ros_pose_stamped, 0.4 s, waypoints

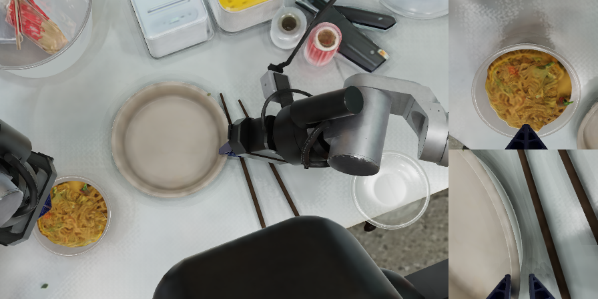R 310 -81 24, 30 54 -79, -34 -71 -61, 16. L 309 196 143, 0 0 -100, 73 -68 0, 0. Camera 137 -8 1063, 17 -6 -98, -36 -93 0
right_pose: {position: {x: 0.3096, y: -0.0809, z: 0.0238}, orientation: {x: -0.921, y: 0.214, z: -0.088, w: 0.313}}
right_gripper: {position: 0.0161}
left_pose: {position: {x: 0.3093, y: 0.1964, z: 0.1429}, orientation: {x: 0.917, y: 0.400, z: -0.002, w: 0.001}}
left_gripper: {position: 0.0000}

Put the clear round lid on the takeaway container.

right_pose: {position: {x: 0.2871, y: -0.1216, z: 0.0564}, orientation: {x: -0.921, y: 0.214, z: -0.090, w: 0.312}}
right_gripper: {position: 0.0206}
left_pose: {position: {x: 0.3092, y: 0.1957, z: 0.1431}, orientation: {x: 0.916, y: 0.402, z: -0.003, w: 0.000}}
